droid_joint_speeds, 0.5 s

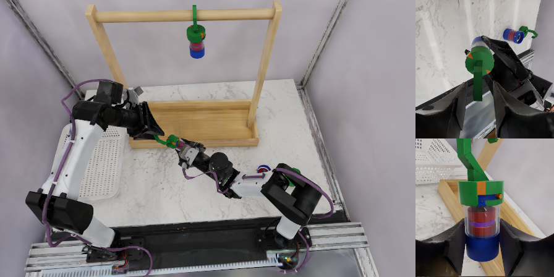R joints 48 98 38 63 -2 -29, 320 49 191, 63 78 7, 67 -58 47, 40. L joints -14 95 102 -67 32 -27, 323 119 280, 28 -62 -74, -3 -77 64, 33. Camera -105 -36 965, 50 -2 -87, -6 -100 -1

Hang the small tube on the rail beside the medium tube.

[0.00, 0.01, 0.00, 0.01, 0.00, 0.00, 1.00, 0.16, 0.00, 0.32, -0.43, 0.08, 0.18, 0.61]
